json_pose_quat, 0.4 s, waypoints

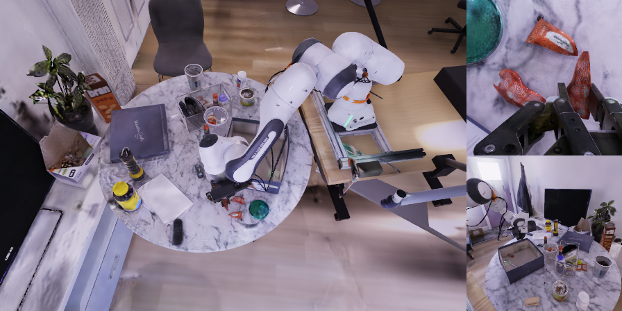R 611 349 41, -11 28 -95, 96 28 -3, 26. Camera 639 800 1136, -7 -53 -85, -99 13 0
{"arm": {"position": [0.611, 0.349, 0.041], "rotation": [0.132, -0.594, -0.789, -0.080], "gripper": 0.026}}

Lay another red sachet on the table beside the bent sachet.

{"arm": {"position": [0.621, 0.360, 0.017], "rotation": [0.141, -0.601, -0.780, -0.100], "gripper": 0.000}}
